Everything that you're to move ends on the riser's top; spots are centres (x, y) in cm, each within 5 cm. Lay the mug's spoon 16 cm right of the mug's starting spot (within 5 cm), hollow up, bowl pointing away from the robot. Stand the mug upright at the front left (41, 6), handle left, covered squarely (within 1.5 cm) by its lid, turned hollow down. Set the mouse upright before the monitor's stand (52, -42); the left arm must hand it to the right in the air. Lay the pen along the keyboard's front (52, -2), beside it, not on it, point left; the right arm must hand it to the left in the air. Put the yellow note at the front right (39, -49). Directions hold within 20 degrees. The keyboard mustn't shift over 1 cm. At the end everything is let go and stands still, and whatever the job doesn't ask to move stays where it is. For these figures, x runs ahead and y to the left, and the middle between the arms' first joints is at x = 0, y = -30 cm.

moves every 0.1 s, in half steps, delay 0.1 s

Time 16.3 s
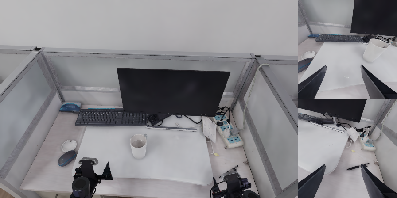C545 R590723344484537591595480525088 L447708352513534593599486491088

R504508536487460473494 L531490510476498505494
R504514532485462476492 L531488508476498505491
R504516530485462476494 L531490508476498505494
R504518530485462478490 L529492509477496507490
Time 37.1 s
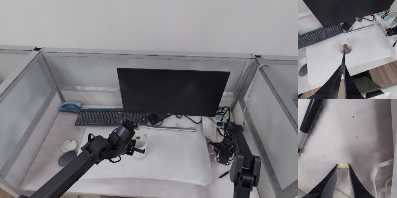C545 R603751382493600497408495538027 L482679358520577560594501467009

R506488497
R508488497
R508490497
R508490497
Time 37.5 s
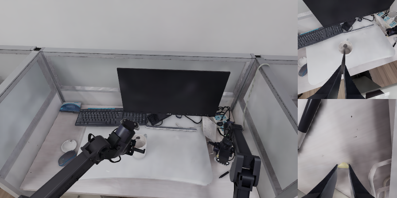C545 R603751382493600497408494538027 L482679358520577560594501467009

R508492497
R506492497
R504494498
R502494500
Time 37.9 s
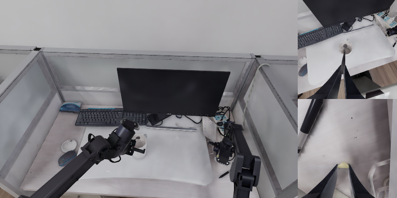C545 R603751382493600496408495538027 L482679358520577560594501467009

R502494502
R500496500
hold
hold
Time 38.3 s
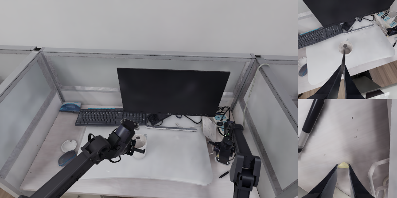C545 R603750382494600497408495538027 L482679358520577560594501467009

hold
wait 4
R503472494 L511500505502498500492
R509442487 L519502508506496499492
R509448487 L517500508506496499492
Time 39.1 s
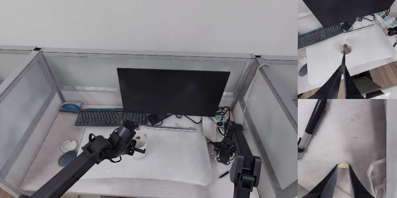C545 R603746381494600497408495538027 L484679358520577561595502468009

R500448480 L517496508508496497492
R487446471 L519500510508496497492
R484442470 L521500510508496497492
R466454470498508500500 L527504511508496497492
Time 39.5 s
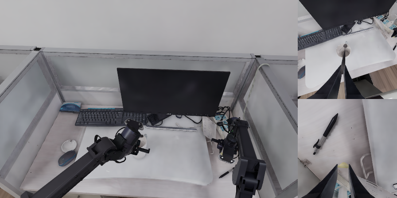C545 R603734377494600498408495538027 L487680360520574564595502469009

R448468470496518500500 L536506514512494497492
R430482474496526502500 L540514513514492496492
R425494477498532502500 L540516511514492496492
R425500481500536502500 L536518512514492496492
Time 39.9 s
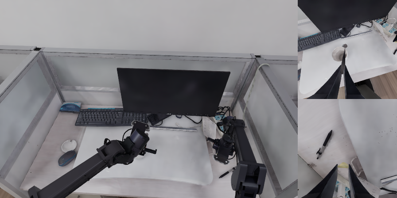C545 R592730371495600496413497549027 L495683361518569570596503472009

R424500487502536502500 L535518510514492496492
R424498487502536502500 L531524506514492496492
R426500485500536502500 L529528505513494494492
R426500485500536500500 L525530503511494495492
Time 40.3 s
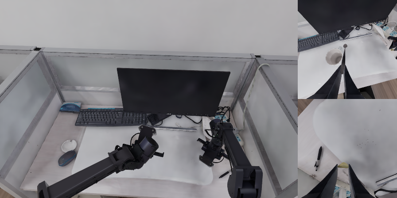C545 R577729368495600498425497566027 L501689362517564575597504475009

R428502484500538500500 L525528503511494495492
R446522490500528500500 L524530499512494497492
R469544496500520502500 L522532499512494497492
R490544501502512500500 L522532499511494495492
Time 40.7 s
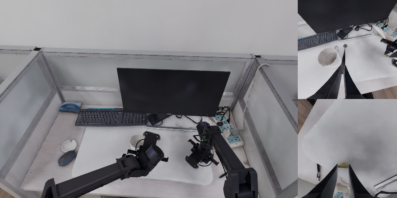C545 R566733364495600499436498577027 L506696361516559579597504477009

R495534505502506500500 L522530499509492495492
R497516506 L524528497509492495492
R496508504 L524530497512494497492
R498506502500500502516 L526530497512494497492
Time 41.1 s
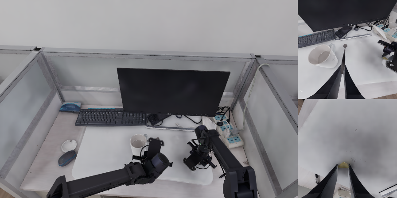C545 R566736365496600500438497579027 L510704360515555582598504480009

R498506502500500502516 L528528497511494495492
R498506500498500502511 L528526497509494495492
R498504498 L526524497510494497492
R500476498 L528526497512494497492
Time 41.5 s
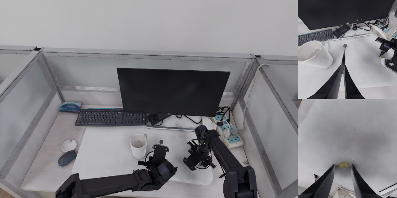C545 R566737365495600501438497579042 L516710359514550586598503482009

R500448498 L528526497512494497492
R522452495498502502500 L528526497509494495492
R547470490 L528524497509492495492
R565490490496504502500 L526526497510494497492
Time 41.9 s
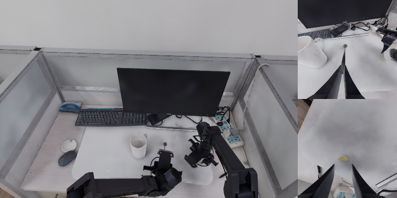C545 R570730365495600499440498580042 L521717358512545588599503485009

R568500492 L524526497510494497492
R564508492498502504500 L520526500509494495492
R564510492496502504500 L516532498508496497492
R564512494496502504495 L508528499506496497492
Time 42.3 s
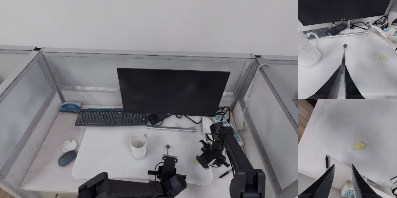C545 R584731363494600497442499582042 L526724357511541590599503487009

R564516494497502506495 L502528500
R560522495495504507487 L498524502
R560526495495506507490 L498524502
R560526495493506507491 L498524500
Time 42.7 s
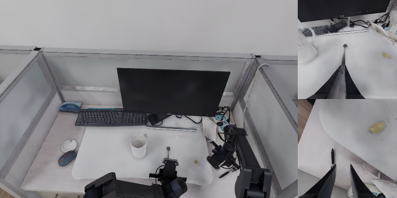C545 R596735362490599494446500584029 L526729358510539591599502488009

R556522497495506507495 L498528498
R536512498496502504500 L498524498
R528508497498502504500 L500524496
R526508497498502504500 L500524496496504502492
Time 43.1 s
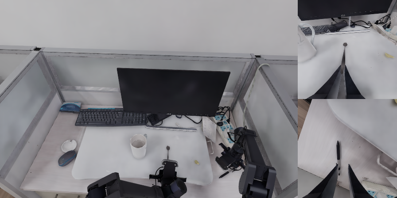C545 R605738361488599492449501586025 L526731358509538592599501490009

R528510497 L500524496496504502492
R524508497496502504500 L500522498496504504492
R516504498 L500520496495504505492
R514504498 L500520496495504505492
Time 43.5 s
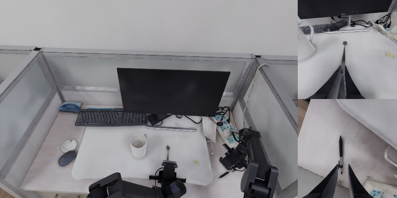C545 R610740361486599491450501587025 L526733358510537592599500489009

R512504497 L502520496495504505492
R512504499 L502524496495504505492
R514504498498500502500 L502524496496504504492
R512504501 L502520496496504502492
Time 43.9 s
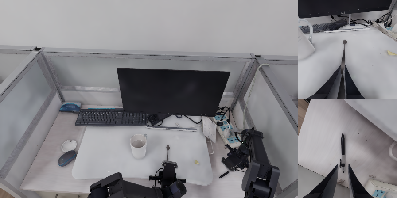C545 R613740360486599490450502587025 L526734358510538592599501489009

R506502499 L500516496496504502492
L500514496496502502492
L500514496495502505492
L500512498495502505492
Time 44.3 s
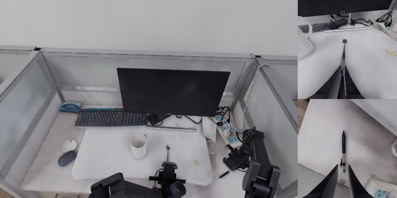C545 R614740360486598490450502587025 L526735358510538592599501489009

L500512498496504504492
L500510496
L502508498
L502504500
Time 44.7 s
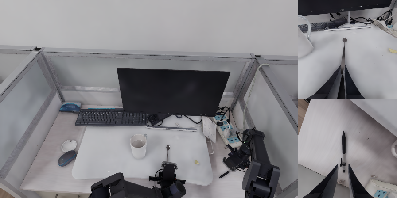C545 R613741360485598489450502587025 L526736357510539592599501489009

hold
hold
hold
R498514498 L500500500500500500522
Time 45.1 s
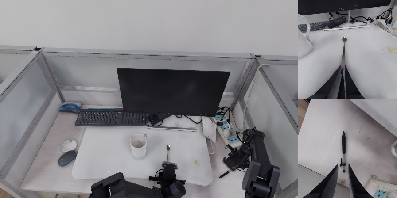C545 R614741360485598490450502587025 L526737357510539591599502488009

R496526496 L500500500500500500522
R493538495 L500500500500500500516
R494540499502502500500
R494536501 L499492488
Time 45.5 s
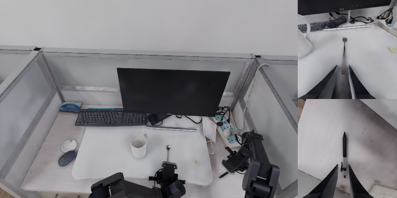C545 R613746358485598489450502587025 L526737358510539591599502488029

R494530503 L497484476
R494524503 L496472468
R496516502 L495460474
R498512502 L492454485504494496500
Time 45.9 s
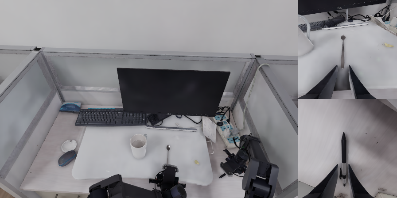C545 R612751359485598490451502587025 L526735352512542590599504485030

R498510500 L491454491505492495500
R498508500 L492464497507492495500
R498504500 L492466501508492497500
R498504500 L492466503508492497500
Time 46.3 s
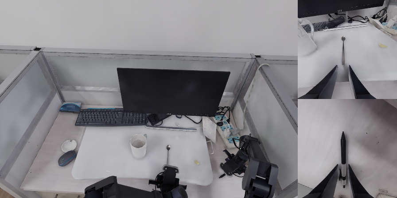C545 R612751359485598490451501587024 L526732350512543589599504485030

R498504500 L492462501507492495500
R498506500 L494462501507494495500
R498504500 L494462501507494495500
R498504500 L494462501507492495500
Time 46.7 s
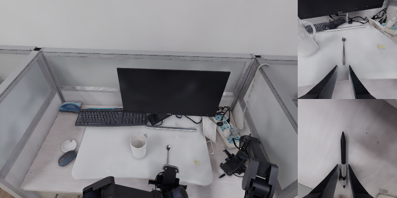C545 R612751359485598490451501587024 L526729349512543589599504485030

R498504500 L494468503507492495500
R498504498 L493472507507492495500
L493476507508494497500
L493476507507494495500
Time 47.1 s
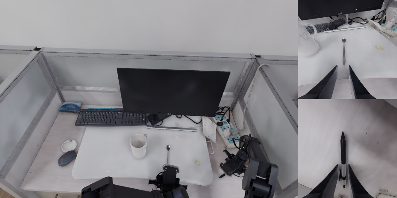C545 R612751359485598490451501587024 L526728348512543589599504485030

L495476507507494495500
L495478507507494495500
L495484507508494497500
L498490504504496498500
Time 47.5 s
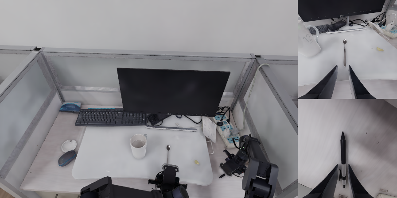C545 R612751359485598490451501587024 L525725349511541591599503487030

L498494502
hold
R498504500
hold
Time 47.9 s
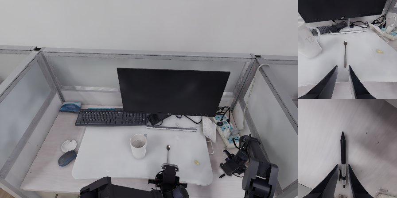C545 R612751359485598490451501587024 L525725349510540591599502488030

hold
R494502497
R491502495
R489502495
R487502495
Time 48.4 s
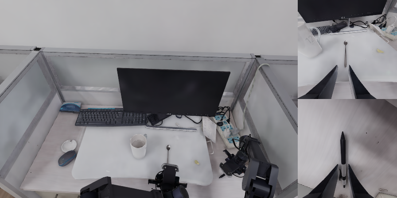C545 R612751359486599491452501587024 L525725349510540591599502488030

R487502495
R489502495
R489502495
R489502495
R491502495
R491502495496498502476
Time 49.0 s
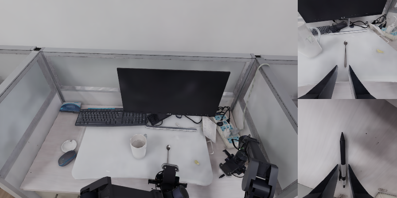C545 R612751359486599491452501587024 L525725349510540591599502488030

R491502495496498502476
R495502493496500502489
R499502492496500502492
R497502492496500502492
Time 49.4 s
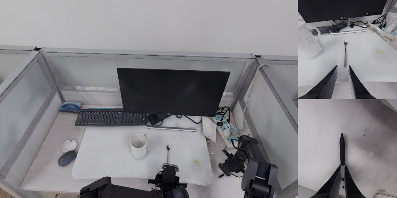C545 R611751359486599492451500587009 L525725349510540591599502488030

R497502492496500502492
R497478492
R497454492
R492430499500502500492
R489414509506504497492
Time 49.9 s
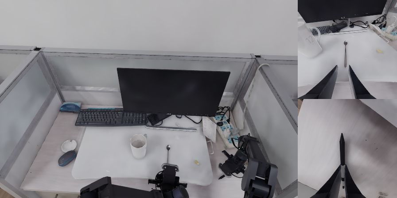C545 R609747356483598486451504587009 L525725349510540591599502488030

R485408508508506499492
R466420504504516504492
R454430501501526506492
R442440501501534508492 L500494502494500499500
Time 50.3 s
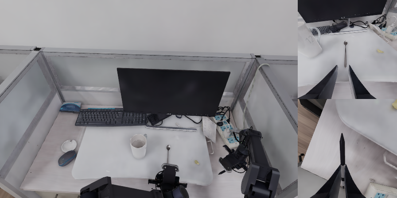C545 R603734355480597486458505591009 L525725349510540591599502488030

R438444501501538508492 L498488504487500495500
R436448502499542510492 L498486504481500492500
R434452500497542510492 L496488504477500491500
R432456500493542513492 L496490502473502491500
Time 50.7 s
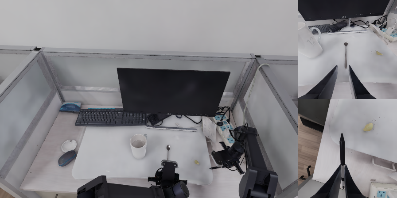C545 R591726354471595487481507598009 L525721351511547588599497490030

R432458500493542513492 L496488502471502489500
R434462500492542515492 L496486502471502489500
R434464502490542515492 L496486500469500490500
R436468502486540518492 L496486500469500490500
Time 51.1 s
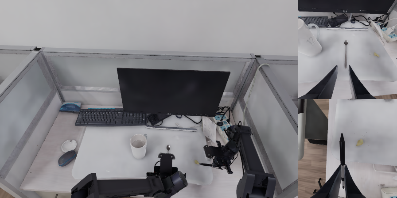C545 R578721352460591487505517599009 L524717352514560579599488492030

R436472502486538518492 L496488500469502490500
R438474501484538520492 L496488500469502490505
R438476501484536520492 L496486498469502490505
R440476501482536518492 L496484498469502490505
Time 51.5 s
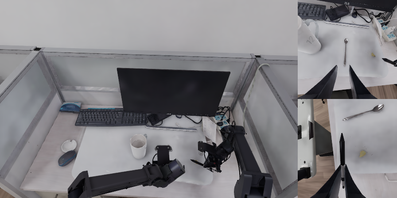C545 R566719350447583484524533591009 L523713354518572567598480496034

R440474503482534518492 L496484498469502490500
R440474505482536518492 L498484498471502489500
R442474507482536518492 L498486496469502490500
R442472507482534516492 L498486496469502490500
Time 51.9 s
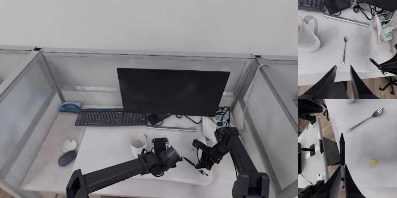C545 R555717349436575482538551577009 L521707355523581554596472500036

R442470507482534516492 L498490498469502490500
R442468507482534516492 L498490498467502492505
R443468509482534516492 L500490496467502492505
R443468509480534516492 L497490494467502490500
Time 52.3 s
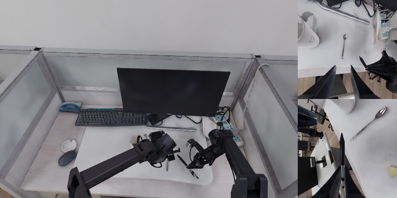C545 R545714347427567484548566558009 L520702357528587540594467507041

R442466507480534516492 L497490494467502490500
R444464507480534516492 L498488496469502490500
R447464508482532516492 L500488496471502489500
R463470512489522513492 L501496492477502493500
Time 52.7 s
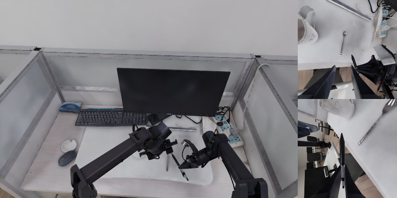C545 R535712346420559488553578533009 L519698358534591525591462514041

R469472514493518511492 L503498492481502496500
R471472511495516511492 L503500492483502496500
R471472509497516510492 L503500492485504496500
R475472511499514510492 L503500494485502496500
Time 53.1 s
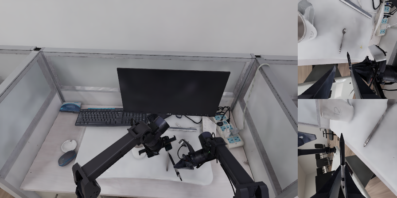C545 R530710345417555491553583519009 L519697358536591518590461517041

R481474512501510510492 L504502496489502495500
R483472512503508510492 L503502494489502495500
R481472508503508508492 L504500496487502495500
R479472509503508508492 L504498496487502495500
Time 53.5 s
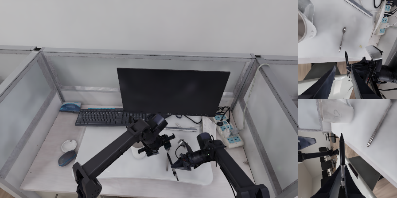C545 R528709345416553493553584511009 L519695359538591514589459519041

R481472510503508510492 L503502494488502497500
R489476511505506509492 L505504491490502497500
R493476511509502507492 L505504493492502499500
R495476511513500505492 L505506495494502499500
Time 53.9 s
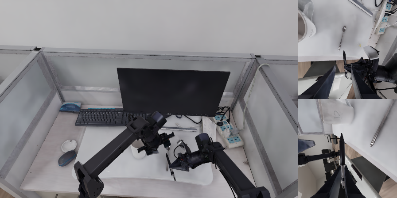C545 R526709345415552494552586505009 L518695359539591511589460521041

R495476511513500505492 L505506493496502498500
R495478511513500505492 L505506493496502498500
R495478511513500505492 L506502497
R497482508509498505492 L504500500
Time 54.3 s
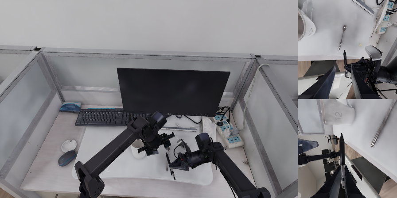C545 R526708346414551496551586508009 L519695358539592509589460521041

R496488504504498504492
R498494502
hold
hold
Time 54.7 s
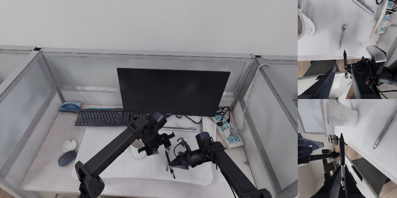C545 R525706346414550496550586510009 L519696358539592509589460521041

L510518503
L519532506500502500500
L515526504
L514524502
L512524503
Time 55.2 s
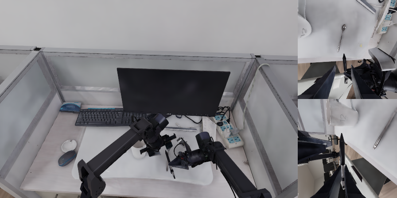C545 R525706347413550496549586510009 L521701359539592509589460521041

L512524501
L512520501
L510516501
L508514501
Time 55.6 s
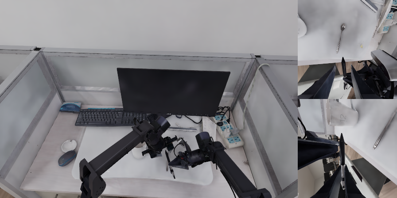C545 R525706347413550496549586510009 L523705360540591509589459520041

L506516501
L506516501
L506514501
L504508500500500500460
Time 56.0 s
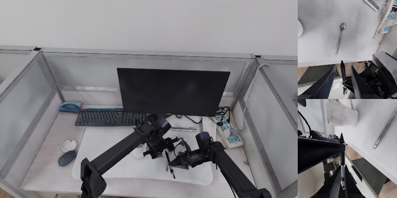C545 R525706347413550496549586510009 L524707360540591509589459520041

L502504500500500500460
L500502498500502500475
L500500498500502500491
L502500498500500500491
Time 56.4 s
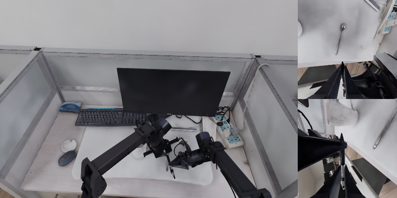C545 R525706347414550496550586510009 L525708360539591508589460521010

L500500498500500500491
L500500498
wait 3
R500500500502500500526
R500500500502500500526
R500500500500500500520
hold
hold
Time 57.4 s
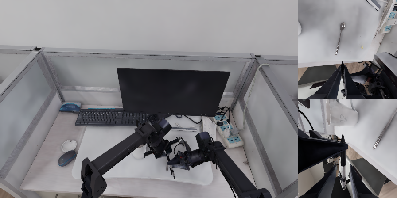C545 R525706347413550496549586510034 L525708360539592508589460520010

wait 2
R514492500
R528484501
R545474503 L483492508500496500491
R554472500 L468486516500490500491
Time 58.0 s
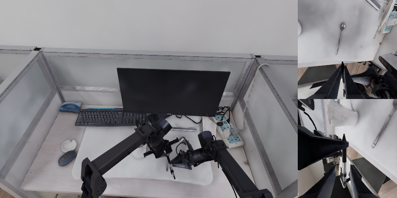C545 R530703347413550497549586510034 L524708360540591508589459521010

R548478496 L447478526498482502491
R536482496 L437476530498478504491
R518492498 L433474530498478504491
R506498497 L433472532498478502491
